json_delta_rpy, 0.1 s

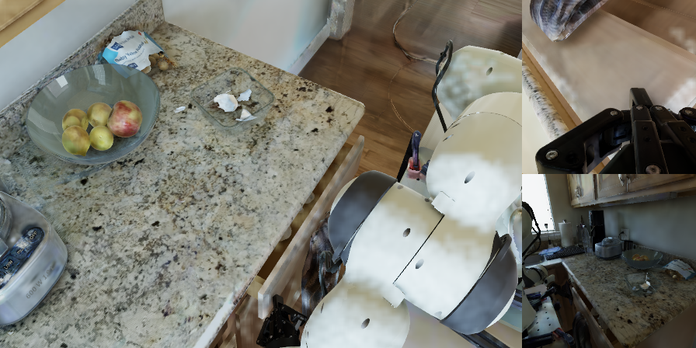R 262 247 -120, 50 -82 -28, 48 53 -70, 1. Camera 83 660 946, 28 -52 -80, -88 -47 0

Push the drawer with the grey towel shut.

{"arm": {"position": {"x": 8.2, "y": -0.5, "z": 0.1}}}
